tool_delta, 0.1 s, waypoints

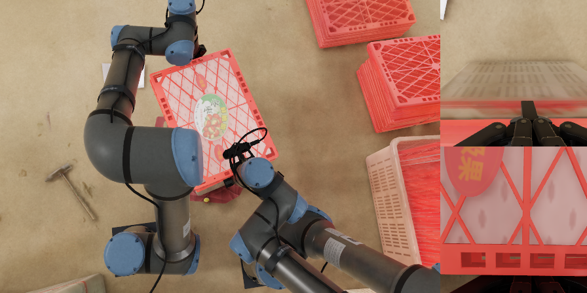R 126 1116 157, -4 99 10, 92 0 40, 0. L -47 1117 557, 4 99 -11, 92 1 39, 0. Camera 1366, 5 97 23, 100 -5 0

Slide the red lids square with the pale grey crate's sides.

R499500496500499500500 L503500495500503500499
